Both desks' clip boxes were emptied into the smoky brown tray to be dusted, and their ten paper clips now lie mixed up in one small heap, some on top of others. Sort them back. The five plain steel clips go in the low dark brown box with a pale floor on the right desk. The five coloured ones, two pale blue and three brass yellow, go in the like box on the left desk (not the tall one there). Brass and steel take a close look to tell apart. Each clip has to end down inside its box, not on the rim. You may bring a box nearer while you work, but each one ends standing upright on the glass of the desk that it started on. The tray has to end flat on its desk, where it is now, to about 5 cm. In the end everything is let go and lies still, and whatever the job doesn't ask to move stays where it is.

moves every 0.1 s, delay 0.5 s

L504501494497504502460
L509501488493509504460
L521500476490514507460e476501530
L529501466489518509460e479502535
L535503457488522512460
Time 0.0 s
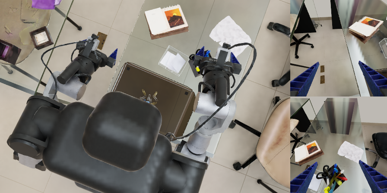C585 R569792318517558580598500479104e542787216 L461825333542558569587495451097e403781228

L536504455487523514471
L538503455487525516487
L538503455488527518500e531511565
L538503455491527519500e540506565
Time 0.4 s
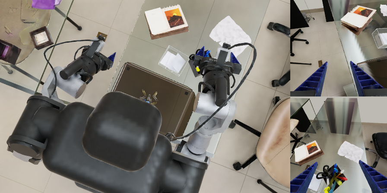C585 R569792318517558580598500479104e542787216 L468826324547571553578495438044e401782236

L535505456493527521500
L533505459495525520500
L529504464497524519500e548465588
L517505478501522519500e550462568
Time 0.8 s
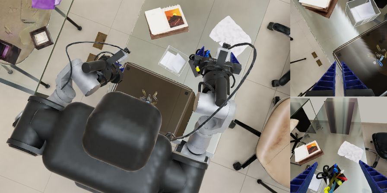C585 R569792318517558580598500479104e542787216 L482829304541589521553496415016e407785256

L515503483502519516500
L511502488501512511500
L507501493501508507500e526483512
L502501498501503504500e512489509
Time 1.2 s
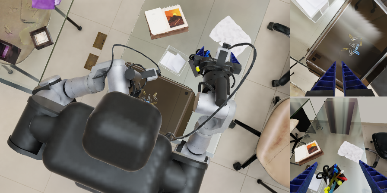C585 R569792318517558580598500479104e542787216 L497831285515599500517497401016e428781283

hold
hold
hold
hold
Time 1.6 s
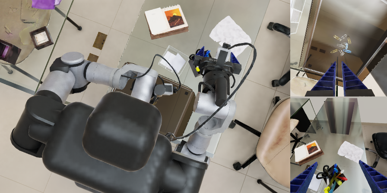C585 R569792318517558580598500479104e542787216 L500831280501600499501499400016e441773295

L504504497500496500500
L509507493500492500500
L514516487500487500500
L517523485500484500500e516498495
L515524485499484500500e515495498
L514521491501485501500
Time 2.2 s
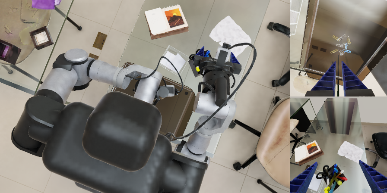C585 R569792318517558580598500479104e542787216 L501832280500600500503500400016e444771296

L510514492500488501500
L506509493499491500500
L502505498500495500500e504493506
L501502499e503492508
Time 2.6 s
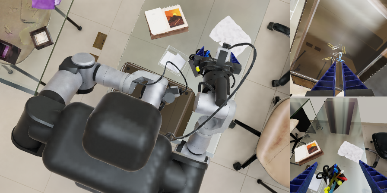C585 R569792318517558580598500479104e542787216 L508839274500600500524500403016e449772293

L500500503
hold
hold
L500502501
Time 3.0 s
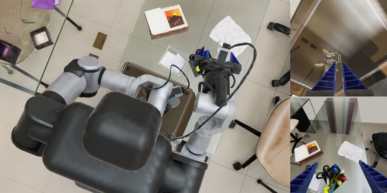C585 R569792318517558580598500479104e542787216 L511844271500600500537500407016e452772291

L500503501
L500505500
L499506499e503489511
L499505499e504487513
L499503504
L500503501
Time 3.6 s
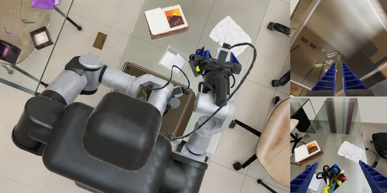C585 R569792318517558580598500479104e542787216 L511844272500600501537501407016e453769293

L500502500
L500502500e503492506
L500502499e504491507
L500502502
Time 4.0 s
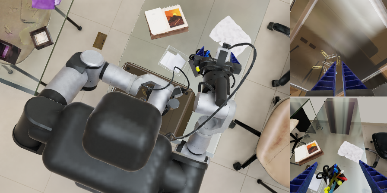C585 R569792318517558580598500479104e542787216 L511846272500600500537500407016e454767295

L500502500
L500502500
L500502500
L500502499
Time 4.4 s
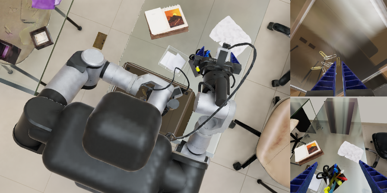C585 R569792318517558580598500479104e542787216 L511847272500600500537500407016e455766296

L500503499e502495504
L500500500
L500500500
hold
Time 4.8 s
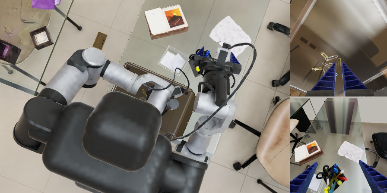C585 R569792318517558580598500479104e542787216 L511847272500600501537501407016e455765297

hold
L500500500500500500493
L500500500500500500493
hold
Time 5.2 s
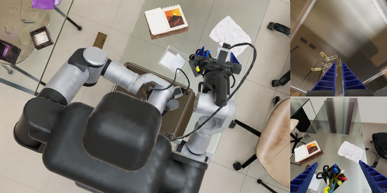C585 R569792318517558580598500479104e542787216 L511847272500600500537500407015e456764298

hold
hold
hold
L500496500
L500492500
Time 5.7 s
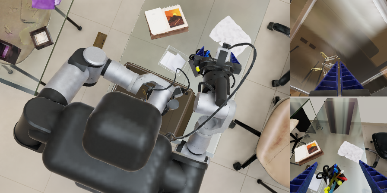C585 R569792318517558580598500479104e542787216 L511847272500600500537500407007e456763298

L497483501
L494476503
L492473505
L490473506
L494483504e496487512
L500493501e501491506
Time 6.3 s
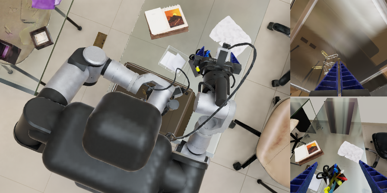C585 R569792318517558580598500479104e542787216 L510844272499600501537501407007e455762299

hold
hold
hold
L494498503
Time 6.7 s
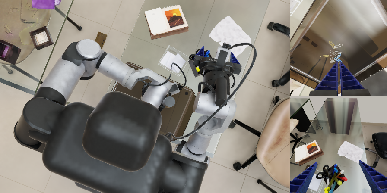C585 R569792318517558580598500479104e542787216 L506835274499600500537500407007e453759303

L488496506
Re518496492 L472496516
Re524495490 L459496522e458489521
L450497528499499500500e446486521
L446498529
